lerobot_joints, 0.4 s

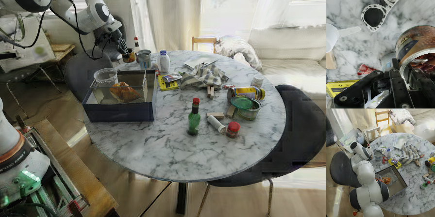R joints 23 42 5 -83 -31 128 93, 697 283 117, 25 -25 -94, 74 67 2, 9. Camera 123 -586 578, 52 53 -67, 68 -73 -5
{"j1.pos": 22.9, "j2.pos": 42.5, "j3.pos": 5.4, "j4.pos": -82.8, "j5.pos": -30.9, "j6.pos": 128.4, "j7.pos": 92.9, "grip.pos": 11}

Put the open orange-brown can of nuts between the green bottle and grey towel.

{"j1.pos": 22.4, "j2.pos": 39.9, "j3.pos": 6.2, "j4.pos": -85.5, "j5.pos": -29.4, "j6.pos": 127.1, "j7.pos": 92.2, "grip.pos": 0}
